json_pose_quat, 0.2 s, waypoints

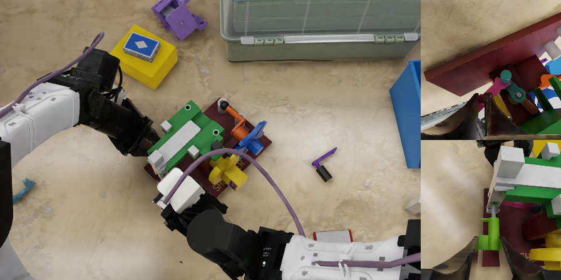R 201 63 84, 68 61 -41, 71 -69 15, 26. L 303 103 57, 0 -55 -83, 65 -63 42, 11. Camera 1 1 849, 38 1 -93, 0 -100 -1
{"right": {"position": [0.201, 0.063, 0.084], "rotation": [0.149, -0.757, -0.364, -0.521], "gripper": 0.026}, "left": {"position": [0.303, 0.103, 0.057], "rotation": [0.270, 0.898, 0.332, -0.099], "gripper": 0.011}}

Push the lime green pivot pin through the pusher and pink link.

{"right": {"position": [0.202, 0.062, 0.083], "rotation": [0.142, -0.761, -0.364, -0.518], "gripper": 0.000}, "left": {"position": [0.304, 0.104, 0.059], "gripper": 0.009}}
